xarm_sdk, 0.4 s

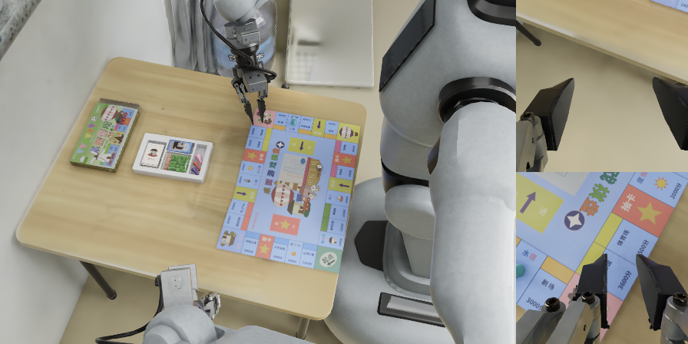R 372 -126 61, -26 48 -84, 87 50 1, 23. L 391 370 143, 17 -47 -87, -94 -34 0, 62. Camera 198 638 1101, 11 -50 -86, -98 -21 -1
right.set_servo_cartesian([372.2, -126.0, 60.9, 179.3, -33.1, 120.1])
right.set_gripper_position(199)
left.set_servo_cartesian([390.6, 369.7, 143.0, -179.7, -29.9, -70.3])
left.set_gripper_position(531)

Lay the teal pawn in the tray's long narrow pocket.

right.set_servo_cartesian([336.6, -166.0, 58.2, 179.6, -45.1, 114.3])
right.set_gripper_position(204)
left.set_servo_cartesian([390.6, 369.6, 143.1, -179.7, -29.9, -70.4])
left.set_gripper_position(529)
